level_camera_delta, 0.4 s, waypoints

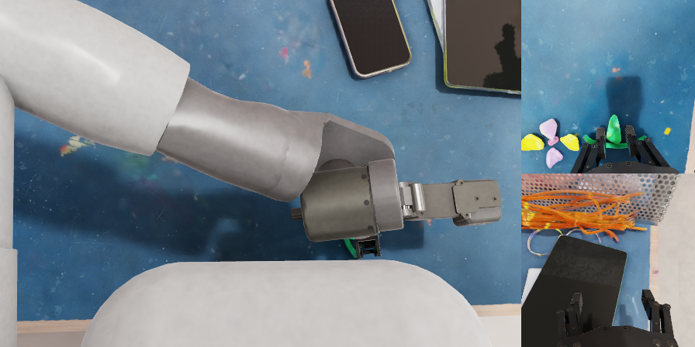R 342 746 342, -21 57 80, 97 1 24, 72. L 89 836 74, 17 99 1, 9 0 -100, 25. Camera 858, -4 99 15, 100 4 0

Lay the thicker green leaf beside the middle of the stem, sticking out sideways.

L496475499500501500516
